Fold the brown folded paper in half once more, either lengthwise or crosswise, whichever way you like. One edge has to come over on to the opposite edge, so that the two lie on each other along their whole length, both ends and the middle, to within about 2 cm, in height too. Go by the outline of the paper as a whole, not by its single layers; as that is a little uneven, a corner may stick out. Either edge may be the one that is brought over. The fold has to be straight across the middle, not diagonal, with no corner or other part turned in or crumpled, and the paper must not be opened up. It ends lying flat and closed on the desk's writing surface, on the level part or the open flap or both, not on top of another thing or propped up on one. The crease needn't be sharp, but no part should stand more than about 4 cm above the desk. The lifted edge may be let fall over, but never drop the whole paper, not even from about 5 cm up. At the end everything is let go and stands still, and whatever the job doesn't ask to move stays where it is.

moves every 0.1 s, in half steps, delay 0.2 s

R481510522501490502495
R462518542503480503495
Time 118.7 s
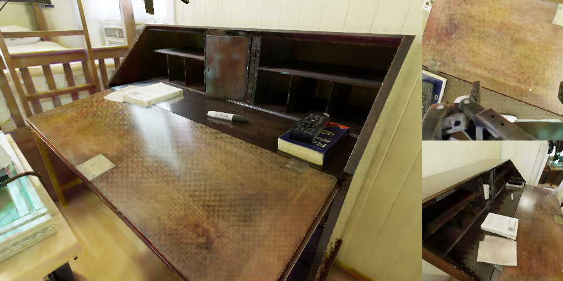C528 R480503386510594468412523541084e373412347

R446526560503470503500
R436530569505466503500
R430528571507464504500
R431528567509464504500
R431528565510464506492
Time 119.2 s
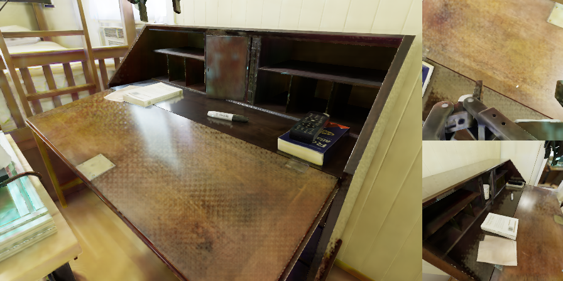C528 R473507395512594468407521528079e373412346

R431528565510464506492
R432528564510466506494
R431530565509464504495
R431532567509464504495
R432532564510464506500
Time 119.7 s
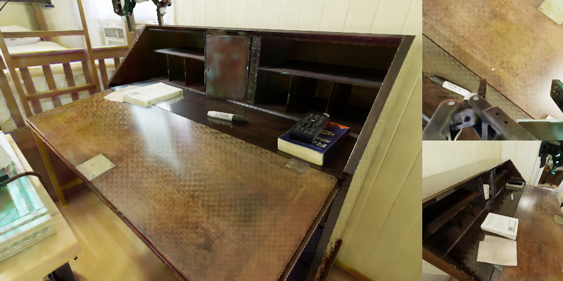C528 R462513407515595474402518508070e370412345

R432532564510464506500
R432534564508464506500
R434532564508466506500
R435536565508466506491
R435538565508464506491
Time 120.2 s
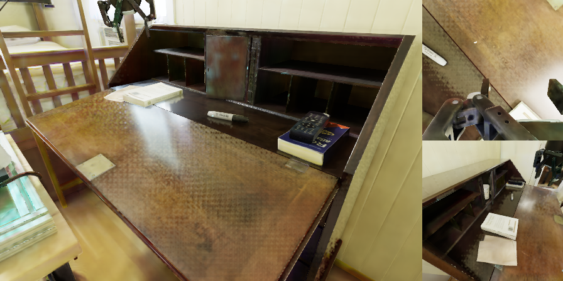C528 R450520420518596481402516486065e370412344

R437542565508466506494
R439546566506466507500
R439548566506464509500
R441548566506466509500
R441550566506466509491
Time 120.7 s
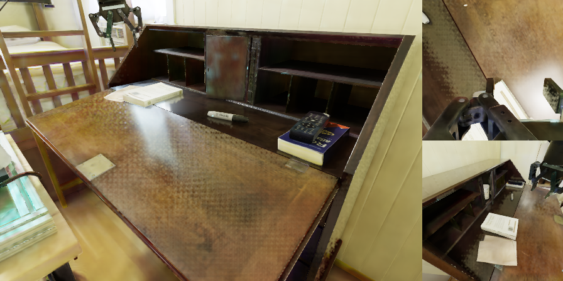C528 R439527431519597488407514465056e371412346

R441550566506464507491
R441550566506466507494
R441554566506466507500
R441556566504464507500
R443558563504466507500
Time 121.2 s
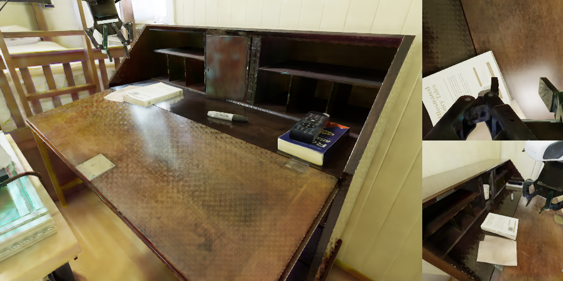C528 R428536443518598495417513446047e374412353

R445562563505466509495
R447564562505466509495
R448562562505466509500
R451566563506466507500
R453566565506466507500
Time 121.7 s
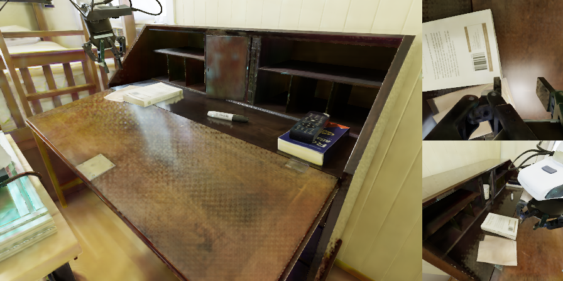C528 R418548453516599501430512429042e378413363

R457564562504466507500
R472548549504474505500
R479542543503478503500
R484538540503482503500
R483534536502482501500
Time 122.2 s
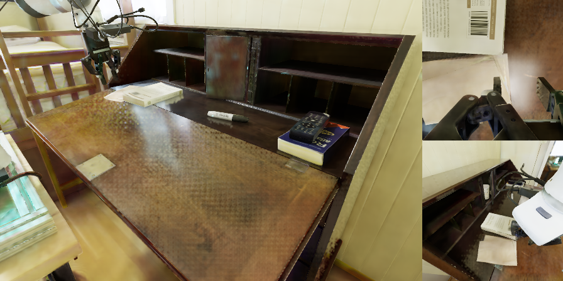C528 R409559461512599506445511417042e382416374

R484530533502484501500
R488526530502486501500
R491522529502486501500
R495518526502488499500
R494516524504488499500
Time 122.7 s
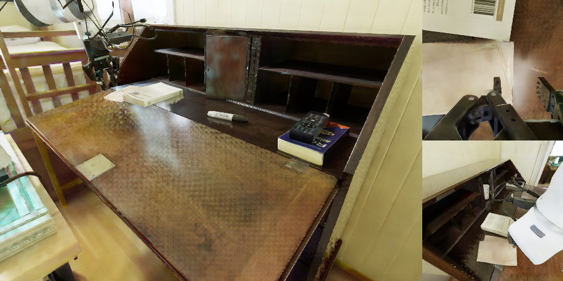C528 R406565464509599507452511413042e384418380

R494516524504490499500
R494514522502490499500
R497510519502492499500
R499504519502492499500
R500502516502494499500
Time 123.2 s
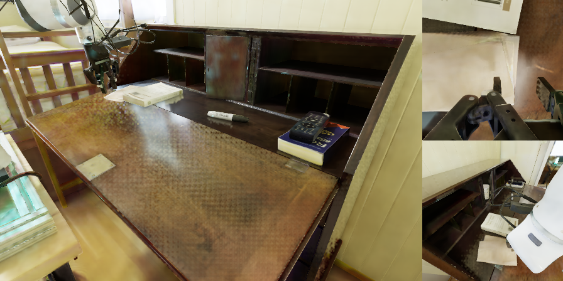C528 R405568466508599508455511411042e385420383

R502500516
R502498514
R502498514
R501500512
R502500508
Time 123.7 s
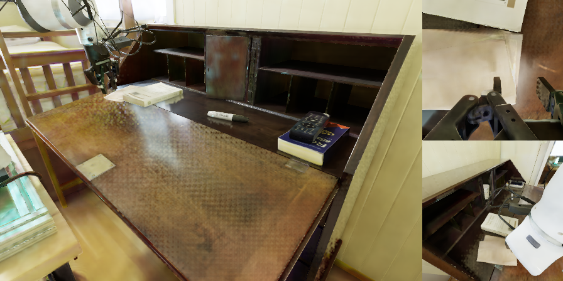C528 R405569467508599508457511410042e385420384

hold
hold
hold
hold
hold
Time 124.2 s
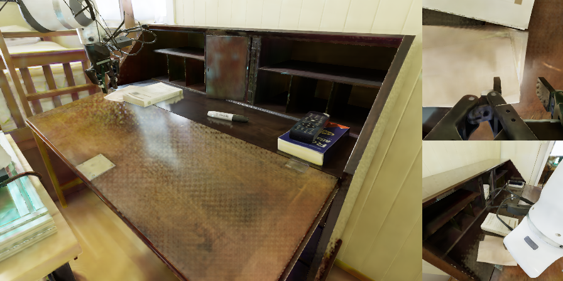C528 R405569468508599509458512410042e386421385

R505512496
R509524495
R511530495
R511532493
R511528495
R510522497
R508520500
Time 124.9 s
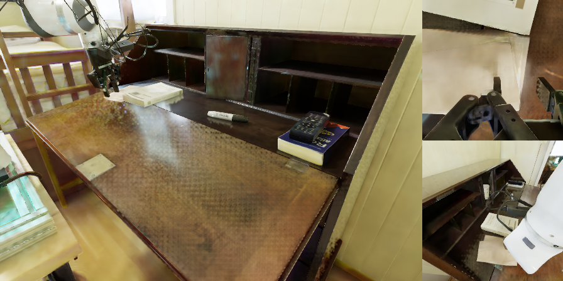C528 R406572467508599509459512409042e387422387

R507518502
R505520503
R505514503
R502510501
R502504501
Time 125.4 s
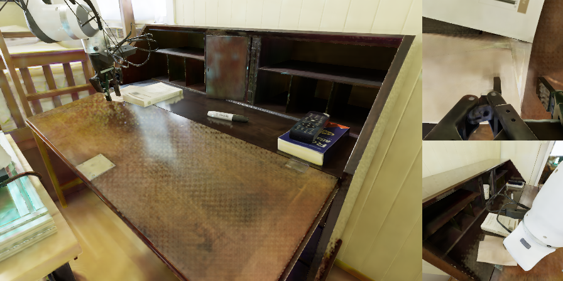C528 R407576467508599509460511409042e389424390

hold
hold
R501502502501506498494
R500504500499504498494
R499504498500502500460
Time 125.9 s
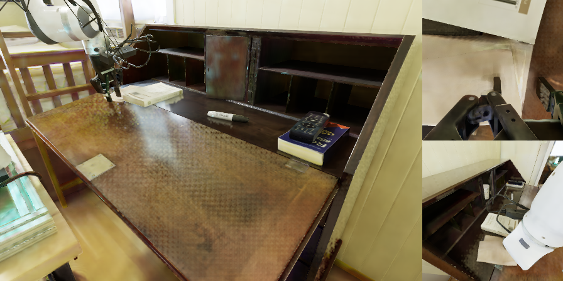C528 R407577467508599509459512409041e389424391

R497506497498502501465
R496506495498500501468
R497508497498500501476
R500510500500500500485
R502510501500500500491
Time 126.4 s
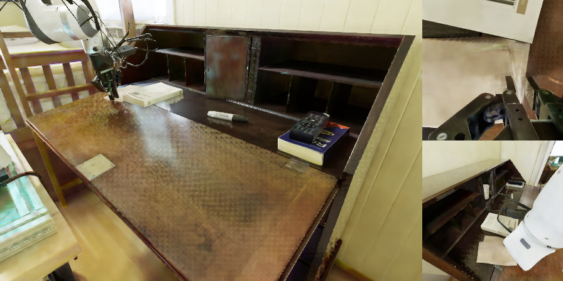C528 R407576467509599510458512410012e388424390

R502510501500500500491
R502510501500500500491
R502510501
R502510501
R501510502
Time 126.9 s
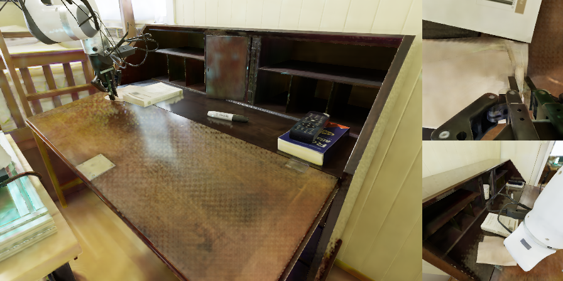C528 R407576467509599510458512410009e388424390

R502510501
R498486507
R492464510
R494424514497500503491
R495386512493500506491
R498354507492498508491
R500336500490498509491
R498334494490496509491
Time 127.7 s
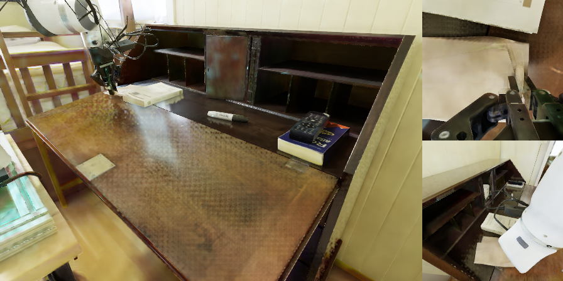C528 R407569470508599508457511410009e387422387

R495336491491496511491
R492342492491496511491
R492346492491496513491
R489390491492496510491
R487432491496494509491
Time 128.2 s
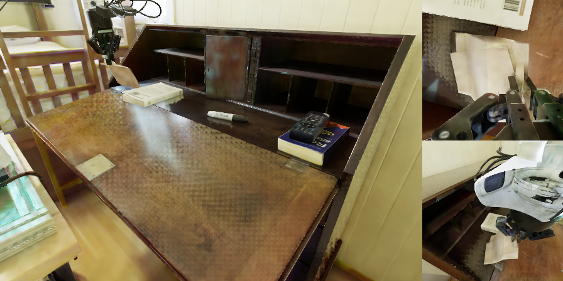C528 R408541472505600502456504411009e380415373

R484470488498494509491
R482488486498494509491
R484490488498496507491
R484490488498496507491
R487488491500496506491
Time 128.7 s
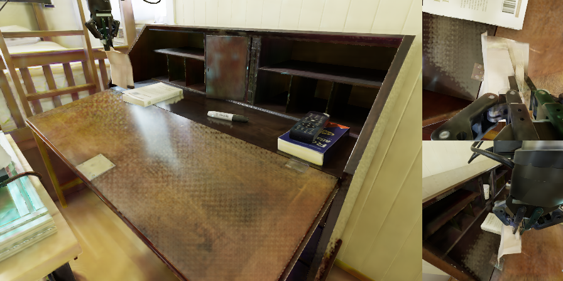C528 R409532473503600500456502410009e378414368

R492488494
R496488495
R499492496
R499498496
hold
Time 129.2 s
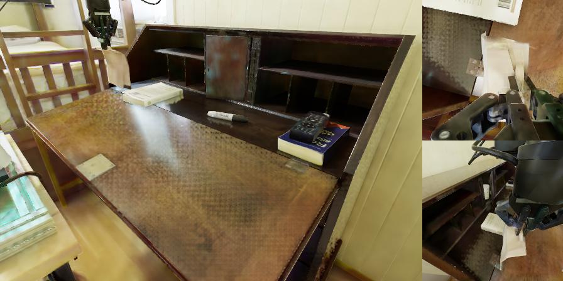C528 R407530471500600500458500409009e378414367

R499504498
R499504498
R499504498
hold
hold
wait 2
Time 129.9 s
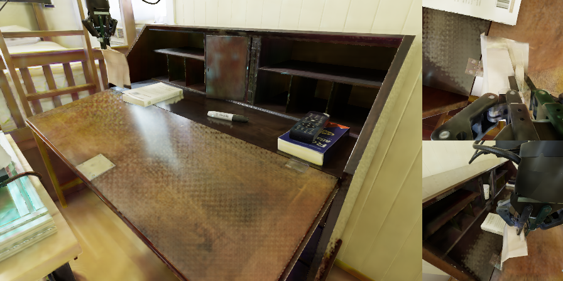C528 R407530471500600500458500409009e378414368

hold
R509514518
R515526533
R525542555
R535554575
R543560590
R548570593
R550576590
R549582588
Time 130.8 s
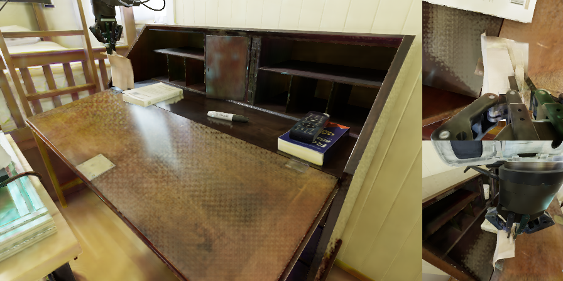C528 R409536478498600501457500410009e382416375

R539564568496500495491
R532572558496500495491
R530580550498502494491
R526570541498502494492
R514574515498502494492
